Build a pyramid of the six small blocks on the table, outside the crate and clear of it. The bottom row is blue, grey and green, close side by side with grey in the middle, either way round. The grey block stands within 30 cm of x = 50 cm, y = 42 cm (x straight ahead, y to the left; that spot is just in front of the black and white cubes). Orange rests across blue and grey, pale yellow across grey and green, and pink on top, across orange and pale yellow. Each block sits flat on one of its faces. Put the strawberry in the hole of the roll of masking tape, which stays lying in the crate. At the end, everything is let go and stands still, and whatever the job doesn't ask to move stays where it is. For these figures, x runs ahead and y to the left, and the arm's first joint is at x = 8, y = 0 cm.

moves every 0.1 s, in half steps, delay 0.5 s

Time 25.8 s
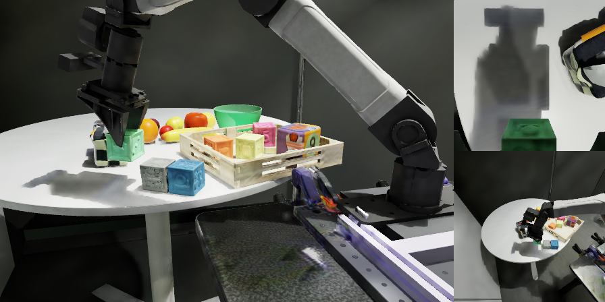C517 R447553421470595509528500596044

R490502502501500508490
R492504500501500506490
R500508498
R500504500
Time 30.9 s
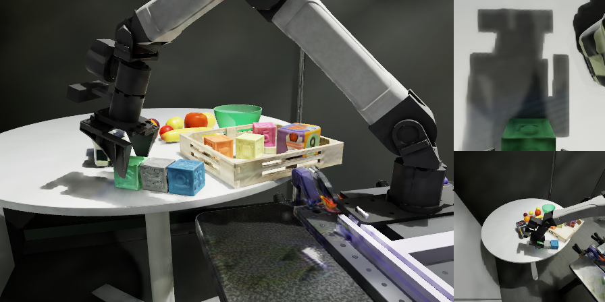C517 R449564419468594509528500596074

R528388517500508500500
R546398530500524500500
R562422539498538498500
R570460538495548495500
R573488531492554491500
R574506525492556489500
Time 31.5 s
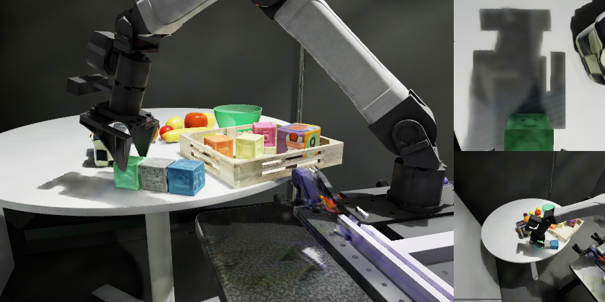C517 R450555420468594509529500596074

R570506524494556489500
R566498528495558493500
R563490533497558496500
R563488533499558496500
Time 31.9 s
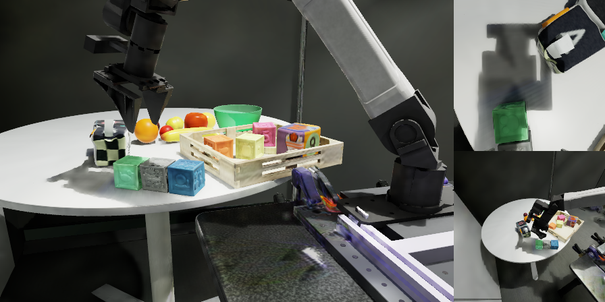C517 R457542427466593517546501589074

R565490533499558496500
R563494531497558494500
R565498531497558494500
R565500531497558494500
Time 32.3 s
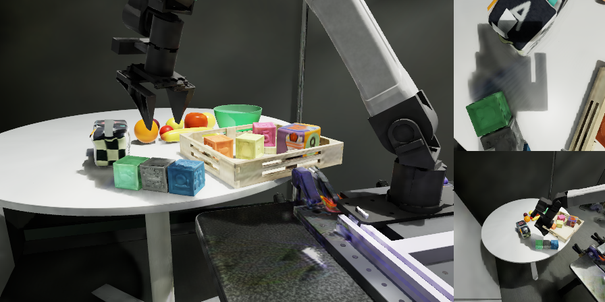C517 R466542431473594522568502573074

R569502530497558494500
R566500528497558494500
R566500528497558494500
R566502528497558494500
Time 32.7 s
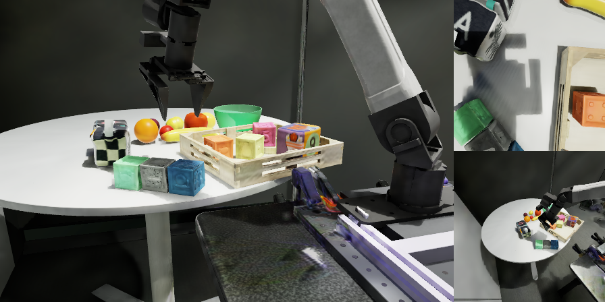C517 R474539436479594529585503552074

R568504526495558495500
R568506526495558495500
R568506526495558495500
R566506526497558494500
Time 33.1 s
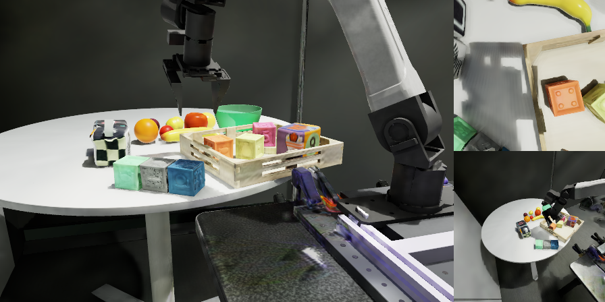C517 R483538442488594533596503527074

R566508526497558494500
R566510526497558494500
R566512528497558494500
R562518527497548494500
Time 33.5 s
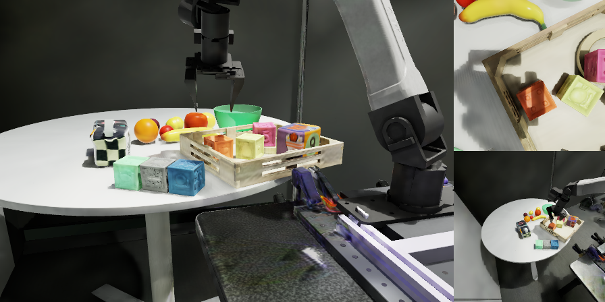C517 R491538447497594534600503500074

R555522524497538494500
R544526520497528494500
R537530515495522495500
R530532509495516495500
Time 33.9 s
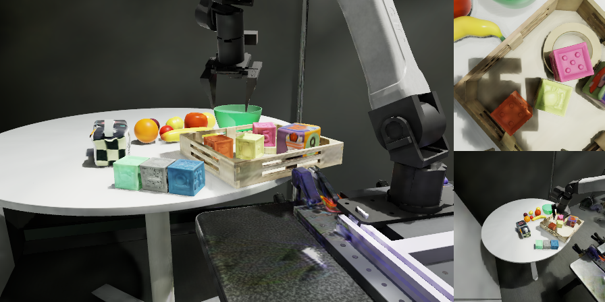C517 R499538451505594534597503476074

R523536506495512493500
R517538505495508493500
R513540506497506494500
R512544508497504494500
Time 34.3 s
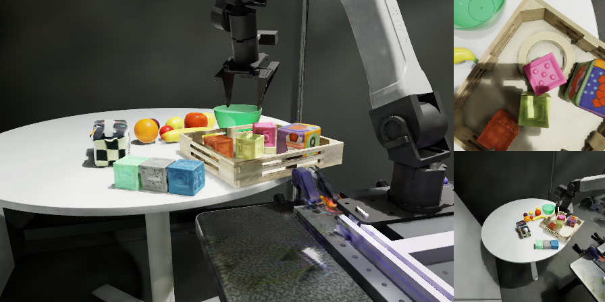C517 R507539456511594533591504458074

R514546508495504495500
R512538508497504494500
R510534508497504494500
R509534504495502495500
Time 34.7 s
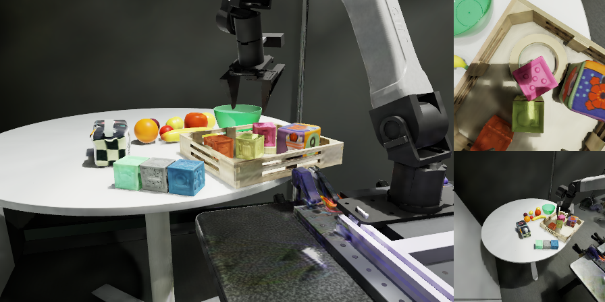C517 R508540457512594532589504455074

R509532502495502493500
R509532502495502493500
R508532500495502493500
R508528500495502495500
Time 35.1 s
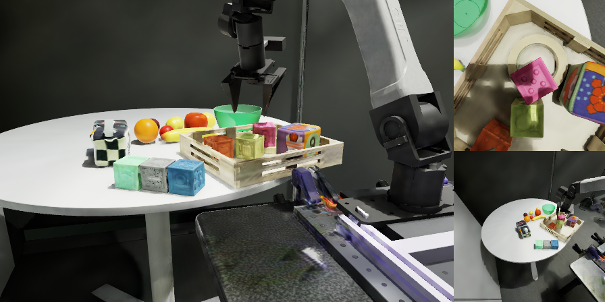C517 R509542457512594532589504454074

R506520501495502495500
R504510501
hold
R498494500
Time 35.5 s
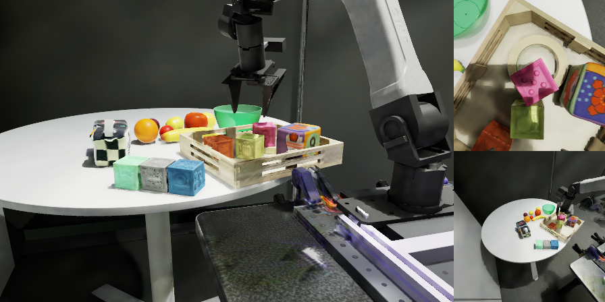C517 R509544457513594532589503454074

R498492500
R498492500
R498492500
R498492500
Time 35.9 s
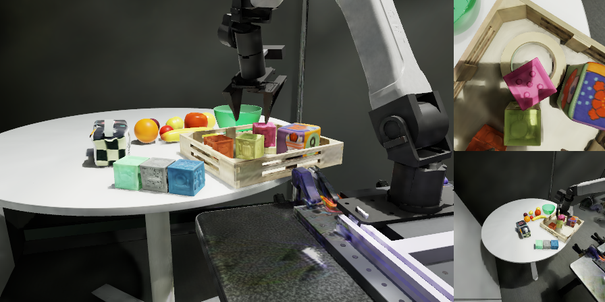C517 R511547457516594529588500453074

R498494500
hold
hold
hold
R497510507
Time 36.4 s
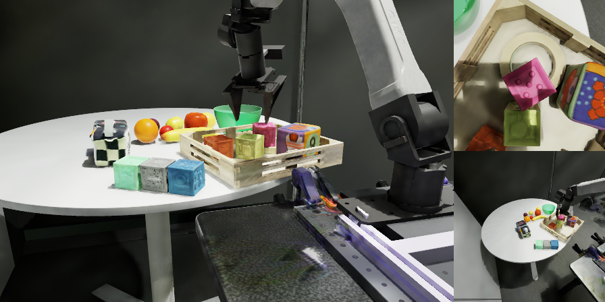C517 R510547457516594530588500453074

R497522515
R496542521502500502500
R495556525
R496558523
